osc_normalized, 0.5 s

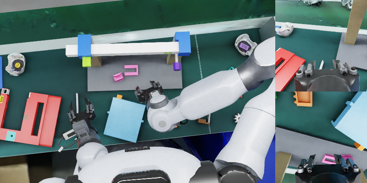R 345 -53 74, 49 14 -86, -27 96 0, 50. L 313 202 68, 74 21 -64, 27 -96 0, 49. Camera 120 -3 1273, 17 -2 -99, -11 -99 0

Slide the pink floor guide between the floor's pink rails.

[0.185, 0.480, -0.010, -0.002, 0.005, -0.004, -0.12, 0.000, 0.000, 0.000, 0.000, 0.000, 0.000, -0.09]
